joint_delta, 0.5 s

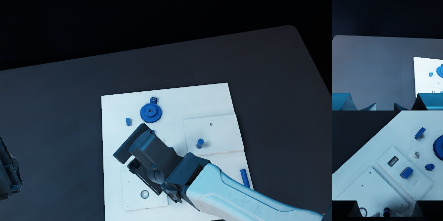R joints 37 102 64 -23 0 -1, 305 -19 42, 38 30 -87, 62 -79 0, 26. L joints -2 72 74 -41 -2 -1, 341 247 252, 78 1 -63, 1 -100 -1, 31. Camera 152 -4 769, 41 -10 -91, -23 -97 0

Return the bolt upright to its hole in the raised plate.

R503506495511504508499 L500501500500500500499
